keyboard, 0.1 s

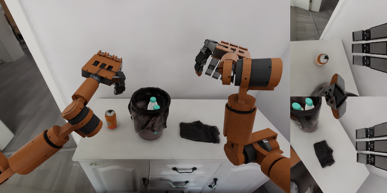R 280 314 573, -38 93 1, -92 -37 -15, 63, tips -134 -47 135, -162 -118 133, -143 -149 130, -118 -174 117. L -153 392 561, -16 99 1, -60 -11 79, 58, tips -133 58 130, -152 124 130, -127 150 128, -100 172 117. Base. Head -8 38. Camera 695, 0 62 79, 100 -1 0

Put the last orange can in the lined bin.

R> x1 L> d2 f1 x1
